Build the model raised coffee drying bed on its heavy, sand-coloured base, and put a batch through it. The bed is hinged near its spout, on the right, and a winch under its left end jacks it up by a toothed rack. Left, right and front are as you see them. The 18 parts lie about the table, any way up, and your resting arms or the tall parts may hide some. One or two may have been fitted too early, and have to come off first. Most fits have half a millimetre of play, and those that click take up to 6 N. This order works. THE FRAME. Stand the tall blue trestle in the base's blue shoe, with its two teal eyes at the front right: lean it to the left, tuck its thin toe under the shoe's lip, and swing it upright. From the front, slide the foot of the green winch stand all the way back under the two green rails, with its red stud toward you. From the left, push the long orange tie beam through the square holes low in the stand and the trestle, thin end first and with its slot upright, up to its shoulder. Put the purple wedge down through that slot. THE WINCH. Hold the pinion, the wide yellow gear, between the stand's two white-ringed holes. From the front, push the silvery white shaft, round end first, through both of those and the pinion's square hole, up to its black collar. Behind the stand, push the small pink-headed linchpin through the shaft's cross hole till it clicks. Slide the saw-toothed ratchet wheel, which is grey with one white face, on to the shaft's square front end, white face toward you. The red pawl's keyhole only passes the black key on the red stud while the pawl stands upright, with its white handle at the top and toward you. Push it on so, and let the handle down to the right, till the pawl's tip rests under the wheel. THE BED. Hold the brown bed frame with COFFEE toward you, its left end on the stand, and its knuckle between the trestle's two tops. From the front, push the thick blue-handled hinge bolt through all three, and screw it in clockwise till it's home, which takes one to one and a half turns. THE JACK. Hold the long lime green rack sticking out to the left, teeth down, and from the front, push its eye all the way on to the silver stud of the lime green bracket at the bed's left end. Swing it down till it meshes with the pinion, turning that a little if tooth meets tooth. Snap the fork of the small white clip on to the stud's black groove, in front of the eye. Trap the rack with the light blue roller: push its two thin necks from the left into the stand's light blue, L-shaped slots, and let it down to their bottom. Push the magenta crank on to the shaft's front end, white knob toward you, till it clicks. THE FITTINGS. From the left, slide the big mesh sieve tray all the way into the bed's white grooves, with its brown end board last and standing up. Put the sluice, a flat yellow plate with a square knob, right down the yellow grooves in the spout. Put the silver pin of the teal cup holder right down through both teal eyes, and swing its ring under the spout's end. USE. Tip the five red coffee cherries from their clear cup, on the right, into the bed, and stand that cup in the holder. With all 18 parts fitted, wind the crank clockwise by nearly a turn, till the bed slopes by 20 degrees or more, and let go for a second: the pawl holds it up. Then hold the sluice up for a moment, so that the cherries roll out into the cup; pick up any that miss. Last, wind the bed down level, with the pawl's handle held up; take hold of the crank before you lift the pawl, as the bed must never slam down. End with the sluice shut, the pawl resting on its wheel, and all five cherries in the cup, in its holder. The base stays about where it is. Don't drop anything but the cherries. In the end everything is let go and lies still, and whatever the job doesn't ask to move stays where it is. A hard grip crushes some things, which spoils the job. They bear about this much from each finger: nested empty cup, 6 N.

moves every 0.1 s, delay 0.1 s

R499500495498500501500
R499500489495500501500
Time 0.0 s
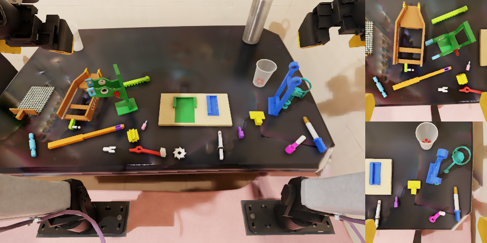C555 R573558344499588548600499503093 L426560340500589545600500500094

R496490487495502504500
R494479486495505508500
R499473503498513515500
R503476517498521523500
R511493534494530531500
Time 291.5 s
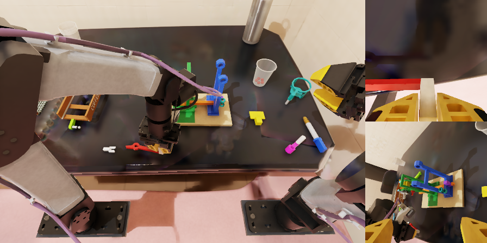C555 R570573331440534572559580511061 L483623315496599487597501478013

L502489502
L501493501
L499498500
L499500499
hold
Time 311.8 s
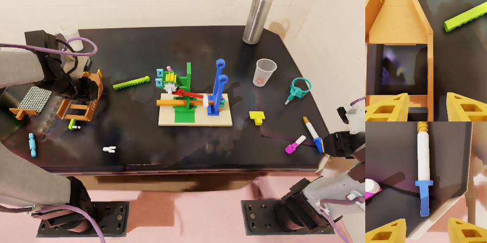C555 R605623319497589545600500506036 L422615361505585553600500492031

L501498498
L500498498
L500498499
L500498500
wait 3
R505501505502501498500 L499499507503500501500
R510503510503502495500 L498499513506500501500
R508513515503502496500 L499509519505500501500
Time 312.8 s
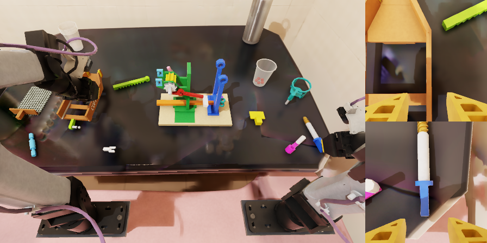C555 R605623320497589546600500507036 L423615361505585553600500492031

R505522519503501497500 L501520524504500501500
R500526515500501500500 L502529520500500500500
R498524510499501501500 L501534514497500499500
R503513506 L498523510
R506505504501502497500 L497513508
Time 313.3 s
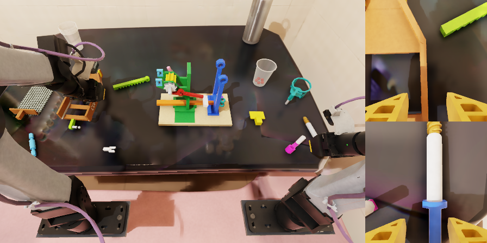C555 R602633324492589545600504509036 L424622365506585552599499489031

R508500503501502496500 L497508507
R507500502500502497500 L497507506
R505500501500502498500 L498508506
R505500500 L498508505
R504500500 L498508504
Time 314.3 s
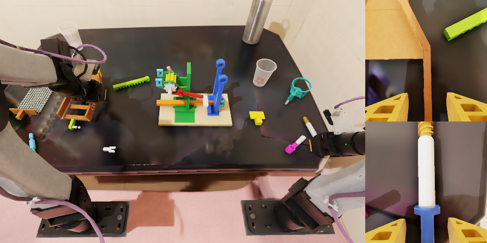C555 R604633325496589546600501507036 L424623367506584554600499490031

L499502499
L499502499
hold
hold
hold
R499500500500500500465 L499500499500499501469
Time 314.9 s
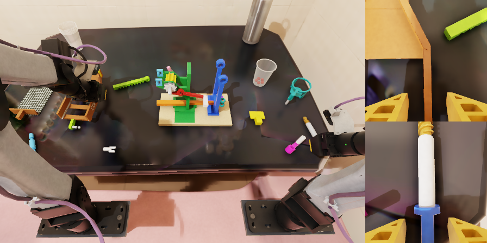C555 R604633325496589546600501507036 L424624367506584554600499491031

R499500500500500500465 L499500499500499501469
R500500500500500500487 L499500499500500501489
R500499500500500500492 L500500500500500500495
R500499500500500500492 L500499500500500500495
R499499500500500500492 L500499500500500500495
R495499496498500502492 L501500495498500500495
R491498493497500504492 L502500491496500499495
R492487494497500504492 L502490492496500499495
R494477495498500503492 L502479493497500499495
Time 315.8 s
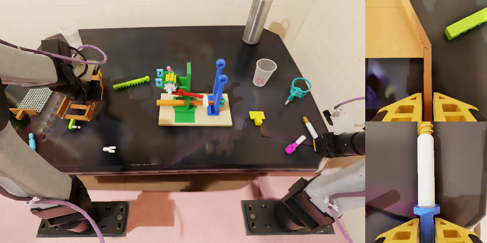C555 R603633324496589545600501507010 L424624367506584554600499491006

R498471499499500500492 L501472497499500500495
R506467505502500497492 L500466502502500500495
R507474506503500496492 L499468506504500501495
R505482505502499498492 L498469509506500501495
R502488503 L498472510506500501495
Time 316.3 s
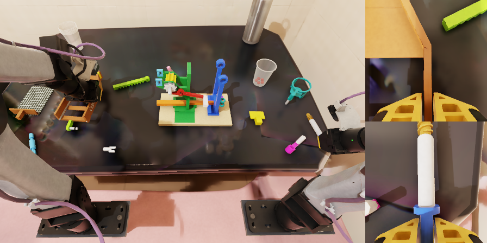C555 R603627324496589545600501507010 L424622364506587549600498491006

R502488503 L498473510506500501495
R504488504 L498473511507500501495
R504488504 L498473512507500501495
R504489504502499498492 L498476511507500501495
R502492502 L499484507504500501495
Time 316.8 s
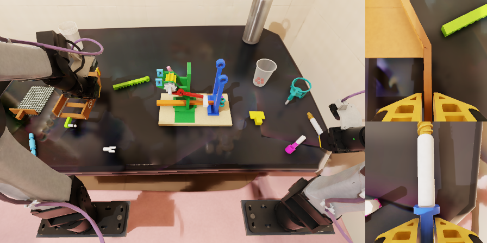C555 R604625324496589545600501507010 L424617366505585553600499491006

R500496501 L500495502
R499498501 L501502499
L501503499
L501502500
hold
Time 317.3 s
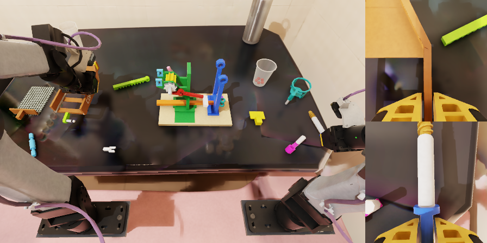C555 R604624324496589545600501507010 L424615367505584553600499491006

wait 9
R496498498499500502491 L500501496498500499495
R492497495497501504491 L501501492496500499495
R491488495496504505491 L503492489494501499495
R490481496495507505491 L503482488493501499495
R480474499493511504491 L507464490493503499495
R470472501491514504491 L512451491494504499495
R453470499490515503491 L517436494497507500495
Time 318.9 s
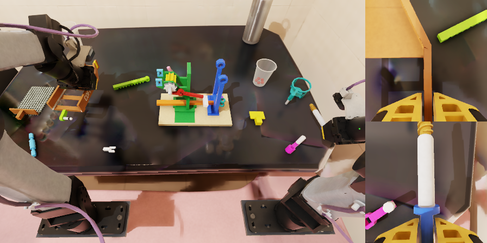C555 R598614328496589545600501506010 L425607367507587548599498490006

R445469496490517502491 L520429495499508500495
R441468490494516501491 L524435491499511501495
R444467485497516500491 L527445487497513501495
R457473481500514500492 L535459483495518501495
R468477481501513500492 L540466484495521500495
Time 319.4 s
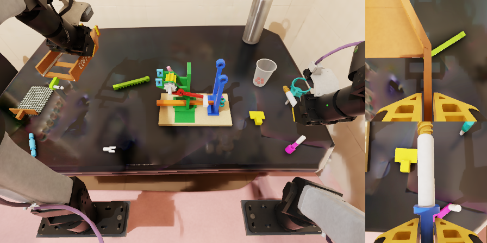C555 R569598328494588547600503508010 L434579370511585551598500478006

R483485485501511500492 L547475486495526500495
R492490490501509498491 L552484489494528500495
R502496496500509498491 L560494489493533499495
R508499499500509497491 L565497488493536499495
R512500502500509496491 L570500485494539499495
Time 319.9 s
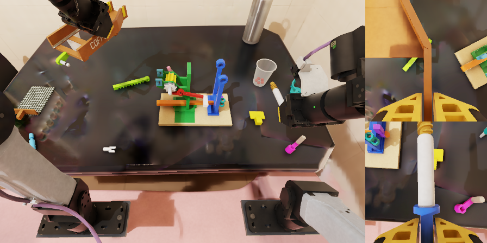C555 R561593323492587549600505507010 L454568369525586545585503447006

R512499503500508496491 L574500483495541499495
R511499503500507496491 L579503478495543498495
R510499503500506496491 L582505474495544498495
R509500503500505497491 L580508469495543497495
R506500502500504498491 L577509465495542497495
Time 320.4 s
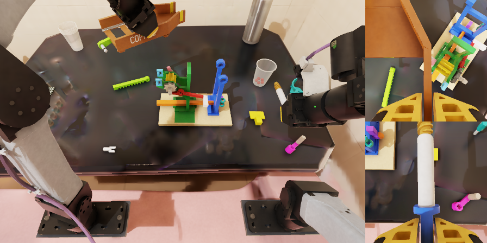C555 R563593323497587550600503502010 L486566365542587527547504412006

R504500502 L566509466496537497495
R502499502 L557508468497532496495
R501499502 L544509473497526496495
R500499502 L535510478497521496495
L527515485497516496495
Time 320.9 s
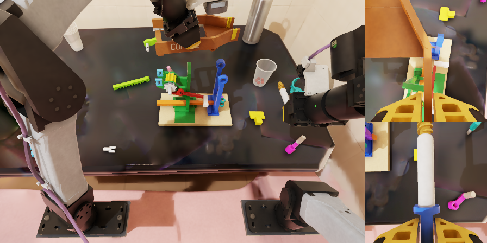C555 R564593323499587550600502499010 L508567356550586511511506401006

L523519488497512496495
L515523489495509497495
L507526488493506499495
L504517490494505498495
L504509492496504497495
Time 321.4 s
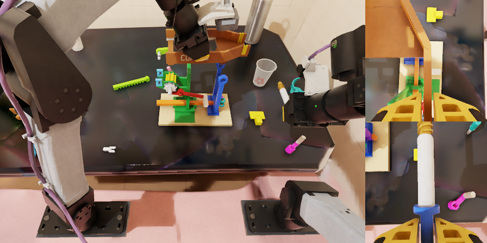C555 R564593323499587550600502499010 L511575353548587504505502400006

L505502494498504495495
L505502493498504495495
L504501492497504496495
L503499492497504496495
L503497493498504496495
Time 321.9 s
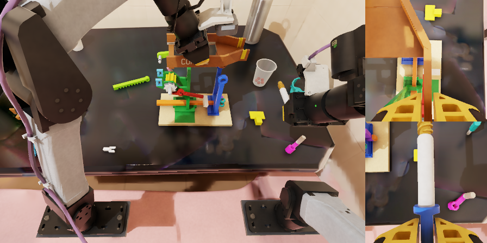C555 R564592324499587550600502499010 L512576353550587503503501400006

L501498494499503497495
L500498496
L499496498
L499494500
L499495501
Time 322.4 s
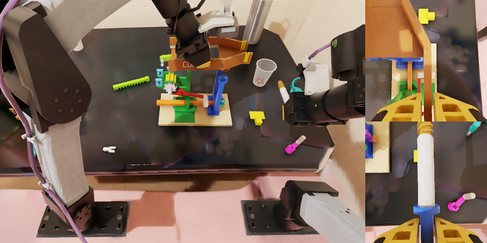C555 R564592324499586550600502499010 L513576351552586499500499400006

L499497501
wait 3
L500503503500499502495
L501506505501499504495
L500510504500499504495
L499514504500499505495
L499514504500499505495
L499514503500499505495
L499514503499499505495
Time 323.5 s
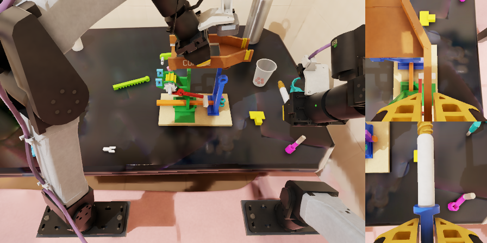C555 R564592324499586550600502499010 L513575351552585500500500400006

L498513503499499505495
L498513503499499505495
L499513503499499505495
L499512502499499504495
L500511501499499503495
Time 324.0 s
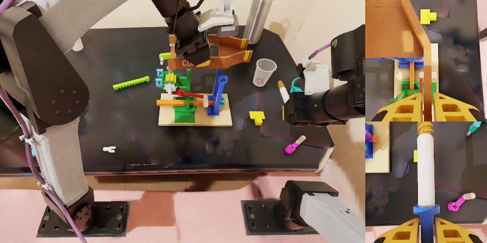C555 R564592324499586550600502499010 L513576351551586501500501400006

L500511501498499503495
L500508502
L501505502
L501502501
hold
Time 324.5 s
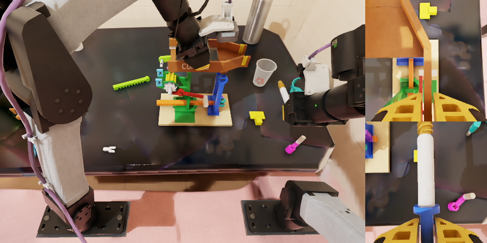C555 R564592324499586550600502499010 L513579352548588500500500400006

L500498500
L500498500
L500498500
L500498500
L500498500
L500498500
L500498500
L500498500
L500498500
L500498500
L500498500
L500498500
L501498500
L501498499
L502500499
L502502499
L502503499499501500495
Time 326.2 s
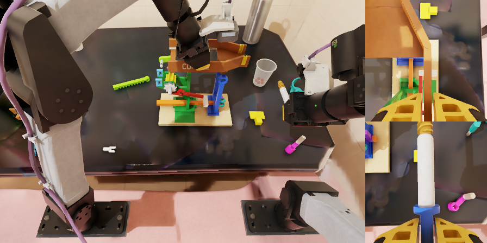C555 R564592324499586550600502499010 L513579352548588500501500400006

L503505499
L503505499
L503505499
L503505499
L503505499
L503505499
L502505500
L501504499
L500504499
L500504499
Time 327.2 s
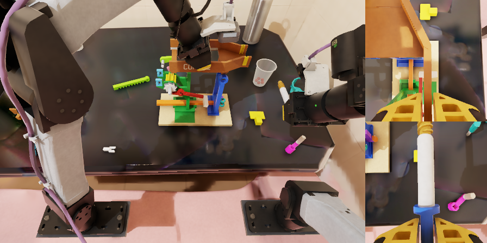C555 R564592324499586550600502499010 L513579352548587500501500400006

L500504499
L500503499
L499503499
hold
L499498499
L500497500
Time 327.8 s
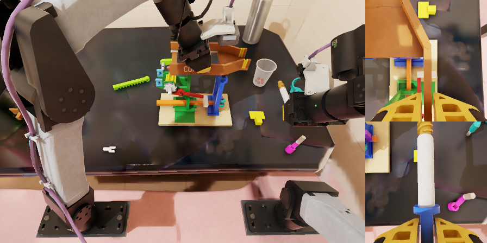C555 R564592324499586550600502499010 L513581352548588499501498400006

L500496500
L500496500
L500497500
L500497500
L500497500
L500497500
L500497500
L500497500
L500497500
L500497500
L501497503502500499495
L502498505503500498495
L501502505503500498495
L500506504503500498495
L498509503
L497507502
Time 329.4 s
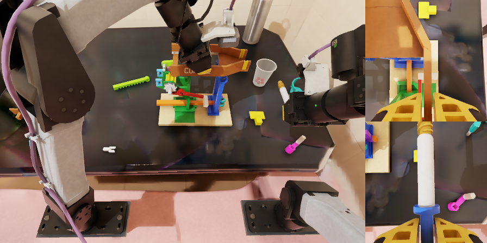C555 R564592324499586550600502499010 L514585352548588498500498400006

L496502500502499498495
L494501499
L495501499
L495501499
L495501499
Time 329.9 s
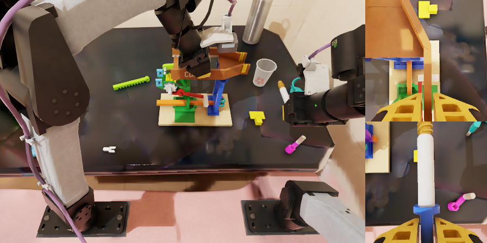C555 R564592324499586550600502499010 L514585352550587500500500400006

L495501499
L495501499
L495501499
L495501499
L495501499
L495501499
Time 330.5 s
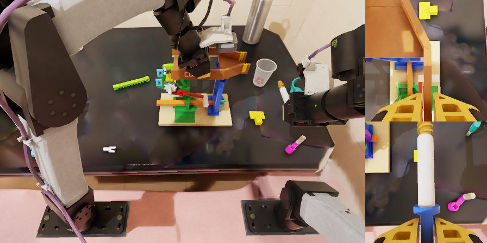C555 R564592324499586550600502499010 L514585352551586500500500400006

L496501499
L497501499
L497501499
L497501499
L497501499
L497501499
L498501499
L498501500
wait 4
L498501500
L497501499500500502495
L497502500
L497502500
L498501500
